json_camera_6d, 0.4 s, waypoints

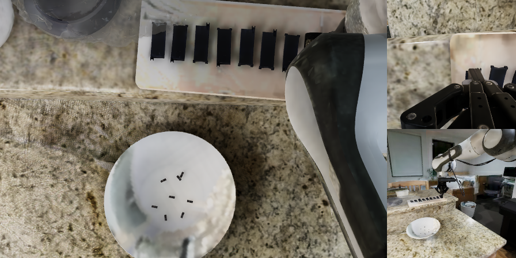R 198 -89 671, 1 11 99, -99 -10 2, 2. Camera 803, -1 -12 -99
{"arm": {"position": [0.198, -0.089, 0.671], "rotation": [-0.104, 0.989, -0.109, -0.995, -0.103, 0.017], "gripper": 0.002}}

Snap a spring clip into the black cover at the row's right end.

{"arm": {"position": [0.196, -0.087, 0.658], "rotation": [-0.105, 0.989, -0.108, -0.994, -0.104, 0.017], "gripper": 0.017}}
